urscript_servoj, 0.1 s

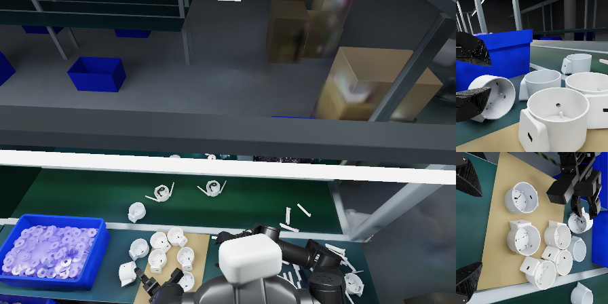R joints -35 -31 62 -130 -20 66 32, 272 103 166, -2 66 -75, 100 1 -2, 92. L joints 42 33 -16 -131 -25 79 35, 218 478 108, 59 72 -37, -31 -23 -92, 31. Camera -71 73 1383, 63 -4 -77, -3 -100 2
servoj([-0.6099, -0.5343, 1.0901, -2.2688, -0.3496, 1.1516, 0.5668]) # right
rq_move(1) # right
servoj([0.7271, 0.5842, -0.2832, -2.2808, -0.4355, 1.3837, 0.6077]) # left
rq_move(169) # left

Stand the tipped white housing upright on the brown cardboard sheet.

servoj([0.7101, 0.5524, -0.2952, -2.2062, -0.5092, 1.3645, 0.5959]) # left
rq_move(167) # left
